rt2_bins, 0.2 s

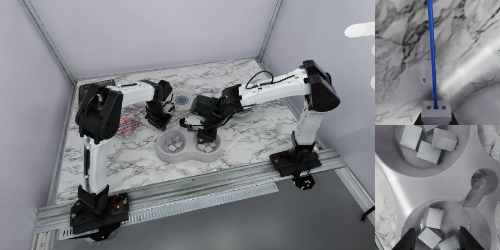R 157 -26 86, 14 30 -94, 89 -45 -1, 45. L 291 118 27, -1 -8 -100, -71 -70 6, 23. Camera -263 151 768, 58 -16 -80, -27 -96 0

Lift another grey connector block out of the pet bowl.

0 125 129 127 127 132 121 132 128 129 123 130 128 127 228
